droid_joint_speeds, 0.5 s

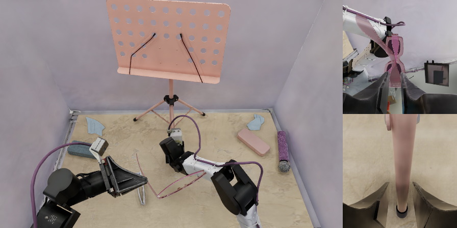R joints 39 123 84 -7 27 24, 447 -15 43, 75 4 -66, 6 -100 1, 34. L joints -25 43 56 -9 43 -78, 150 80 426, 39 -92 5, -25 -5 97, 15. Camera -126 2 1017, 65 0 -76, -1 -100 -1

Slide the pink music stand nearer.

[0.00, 0.01, 0.02, -0.04, 0.00, 0.00, 0.75, 0.00, 0.00, 0.00, 0.00, 0.00, 0.00, 1.00]
